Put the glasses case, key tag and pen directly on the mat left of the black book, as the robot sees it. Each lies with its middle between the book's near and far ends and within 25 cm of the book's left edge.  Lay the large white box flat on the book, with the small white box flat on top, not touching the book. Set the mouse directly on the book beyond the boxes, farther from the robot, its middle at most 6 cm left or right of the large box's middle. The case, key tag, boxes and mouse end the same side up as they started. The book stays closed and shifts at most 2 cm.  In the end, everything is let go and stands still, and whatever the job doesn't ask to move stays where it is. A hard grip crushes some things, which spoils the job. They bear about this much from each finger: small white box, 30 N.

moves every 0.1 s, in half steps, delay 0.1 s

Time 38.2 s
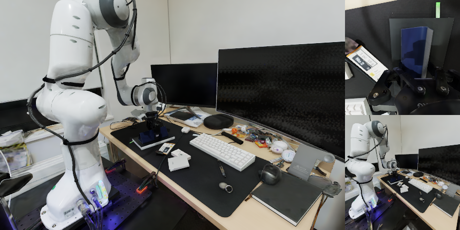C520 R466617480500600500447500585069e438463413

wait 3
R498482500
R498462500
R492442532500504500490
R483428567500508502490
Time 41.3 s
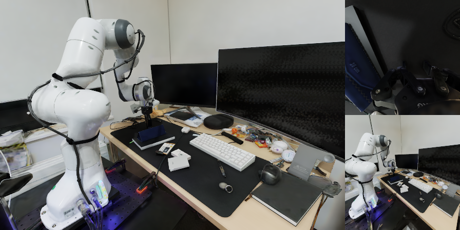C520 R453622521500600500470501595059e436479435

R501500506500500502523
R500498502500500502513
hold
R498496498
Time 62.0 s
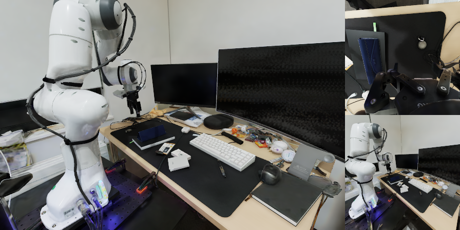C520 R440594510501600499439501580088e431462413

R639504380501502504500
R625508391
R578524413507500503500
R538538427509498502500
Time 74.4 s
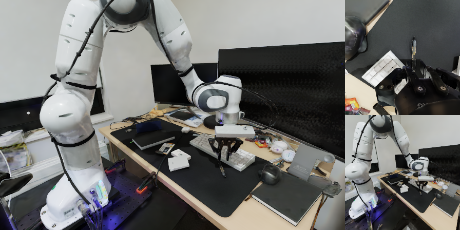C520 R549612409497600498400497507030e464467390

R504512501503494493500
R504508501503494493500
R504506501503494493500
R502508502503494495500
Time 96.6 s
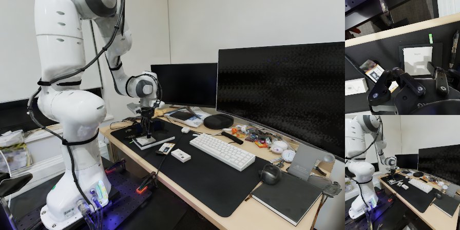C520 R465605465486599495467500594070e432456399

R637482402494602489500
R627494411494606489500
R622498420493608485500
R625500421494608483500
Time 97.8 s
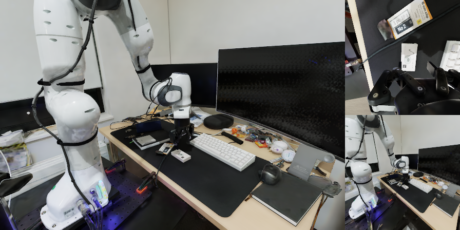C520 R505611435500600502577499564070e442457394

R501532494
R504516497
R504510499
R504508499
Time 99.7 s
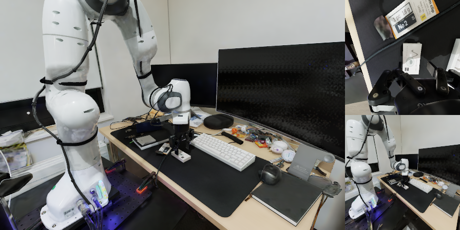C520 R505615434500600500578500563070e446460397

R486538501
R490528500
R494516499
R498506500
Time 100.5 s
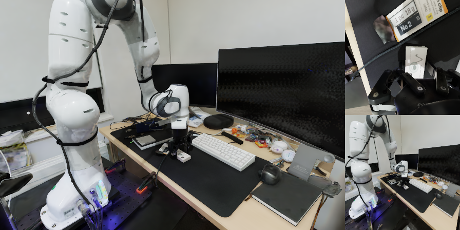C520 R504620434499600500579501562053e449461400

R496498503502502500492
R496498501
R496498501
R496498499
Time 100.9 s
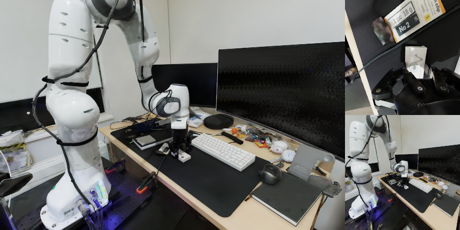C520 R504620435499600500579500561049e449461400

R496498499
R496498499
hold
hold
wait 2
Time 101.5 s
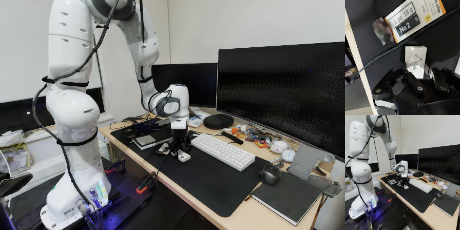C520 R503620435500600500579500561049e449461400

hold
hold
hold
hold
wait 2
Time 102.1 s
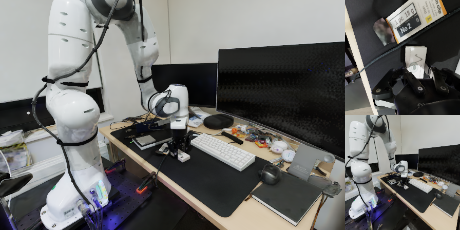C520 R503620434500600500579500561049e448461400

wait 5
R500482500
R500462500
R486428511500484500500
R470402523498470500500
R435404550498442500500
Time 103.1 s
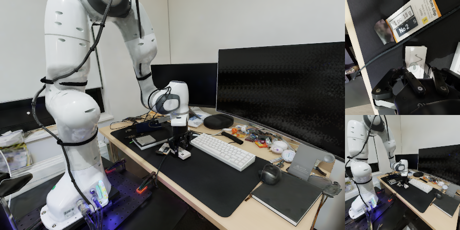C520 R502612438500600501573499568049e442458395

R406416570498422500500
R388446582498406500500
R385472585498400498500
R390490580496396499500
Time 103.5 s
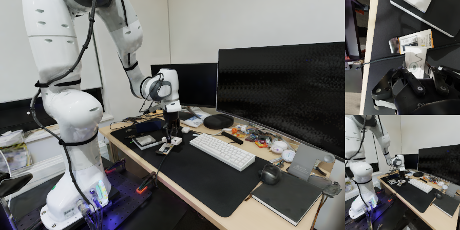C520 R486603451500600502536498593049e433455391

R398500578496396499500
R402502581496396499500
R403502585496394499500
R400504590496402499500
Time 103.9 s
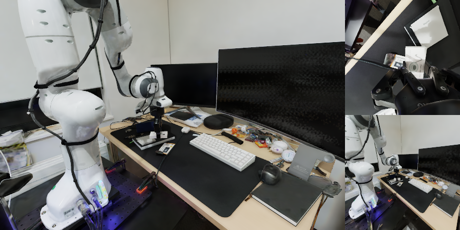C520 R470603463499600502484498599049e429454392

R401508596496410499500
R417522572496432499500
R434536548496450499500
R465550519494470499500
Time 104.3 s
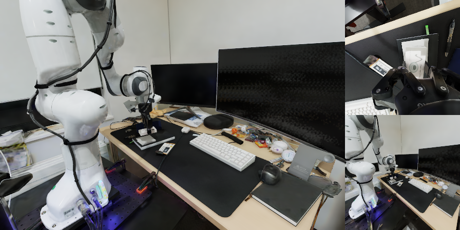C520 R456603472499600501454498589049e427455395

R487556507496482499500
R499554504498490498500
R501552506
R503544505
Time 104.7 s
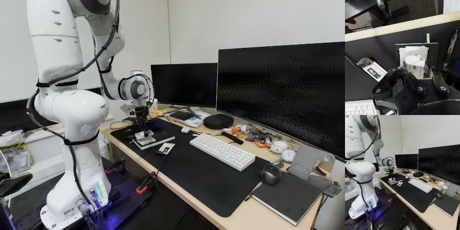C520 R454608471499600499448500585049e429456399

R506538507
R507530507
R507522507
R508518509
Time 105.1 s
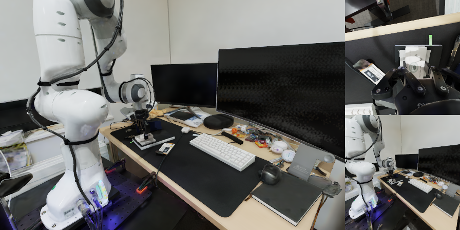C520 R454611471499600499447500585049e430457402

R508514509
R508514509
R508514509
R506514509
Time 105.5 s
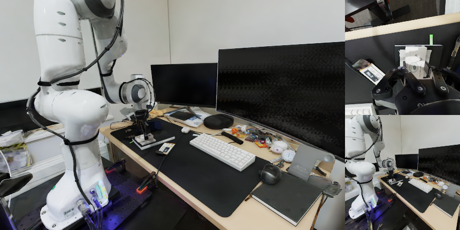C520 R454612471499600500446500584049e430457403

R506510507
R506506507
R504502507
R503500505
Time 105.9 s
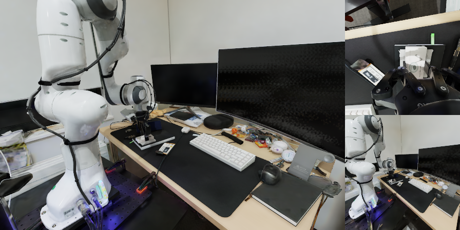C520 R455613471500600500447500585049e431458404

hold
hold
R496498501
R496498499
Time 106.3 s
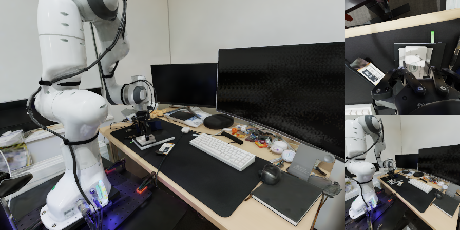C520 R455613472500600500447500585049e432458405

R496498499
hold
hold
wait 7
R500498498500500500515
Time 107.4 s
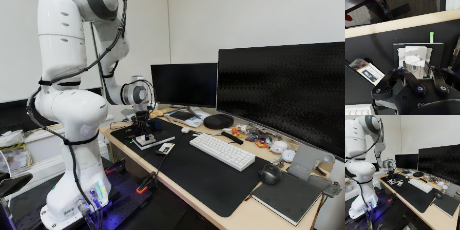C520 R455613472500600500447500585050e432458405

R500498498500500500515
R500498498500500500513
hold
hold
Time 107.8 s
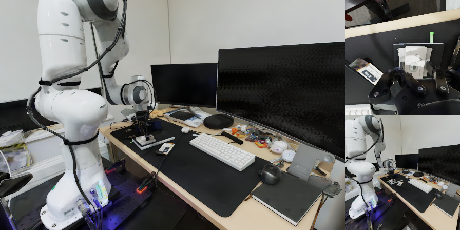C520 R455613472500600500447500585064e432458405

hold
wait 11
R500480500
R500458500
R524432487500500500524
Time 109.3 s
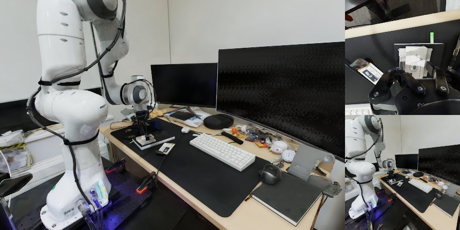C520 R455612472500600499447500585064e430457402

R548412474502498500524
R593424446502496502521
R627442423502492502512
R652470405502490502500
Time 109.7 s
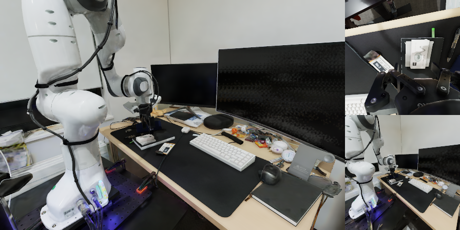C520 R468600465500600500446500584088e428454393

R660488402500488502500
R660500404500486502500
R659504408500486502500
R664504415500484502500
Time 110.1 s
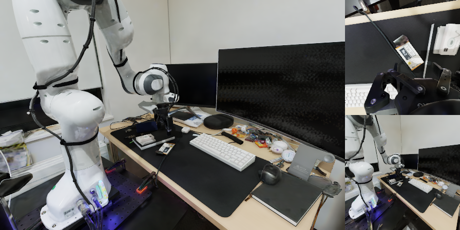C520 R489599450500600500443500582088e430454388

R669506420500484502500
R676512421498482502500
R680516420498482500500
R682520420496482501500
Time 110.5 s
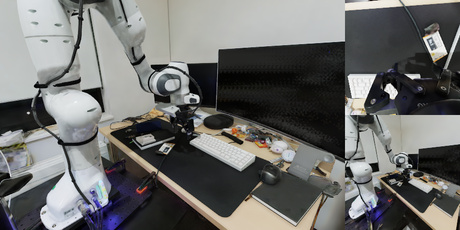C520 R512597436500600502438499578088e436455387

R684522419496482501500
R687522419496482503500
R689524418496480503500
R693524415496480501500
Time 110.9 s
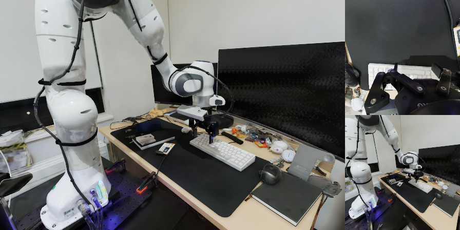C520 R536596422500600502432499574088e447459390

R693526415496482501500
R694528413496482501500
R694530413496482501500
R696530413496484501500
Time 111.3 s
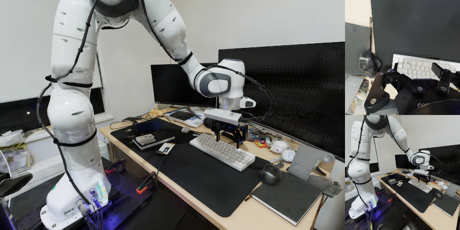C520 R563596406500600501427499568088e462467392

R697532415496484501500
R688538421496486501500
R678544425498486500500
R628564449498488502500
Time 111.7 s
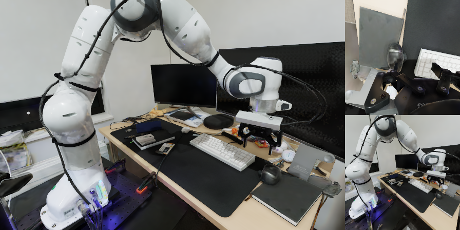C520 R585596392500600500424500565088e475477391

R583580469498490502500
R545586491498492500500
R526582505498492500500
R522560510500494498500
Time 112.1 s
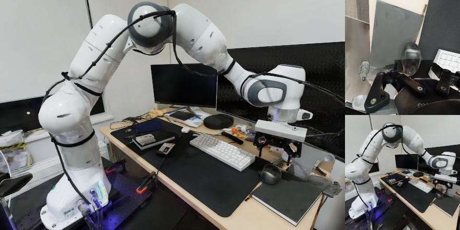C520 R590603388497600500423498564088e482484390

R526540509499494496500
R530528506501494494500
R529524504501494494500
R527526505499494494500
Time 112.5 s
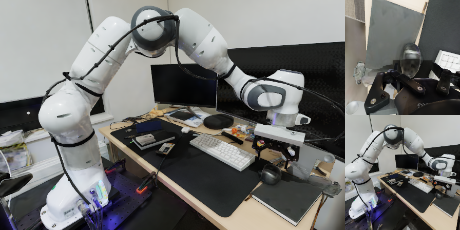C520 R590605389497600500423498564088e484486391

R525528503499496494500
R523526503499496496500
R517522503
R513512502
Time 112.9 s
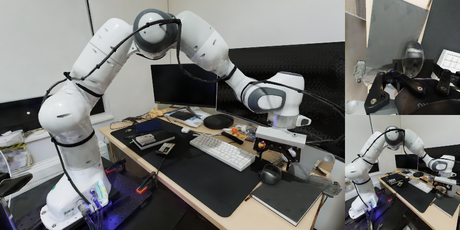C520 R592609389499600500422499562088e485488391

R506502501
R502496500
R498492498
R496494499
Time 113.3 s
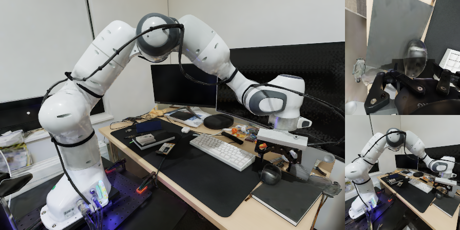C520 R594609389499600500421500562088e486490391

R493496497
R493496497
R494496499
R494496499
R494496499
R494496499
R494496499
R494496499
R494496499
R492498500
R492500500
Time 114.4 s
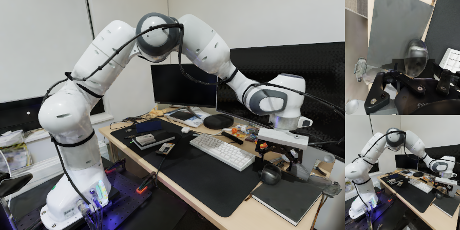C520 R594609389500600500422500562088e486489391

R492500500
R494500501
hold
hold
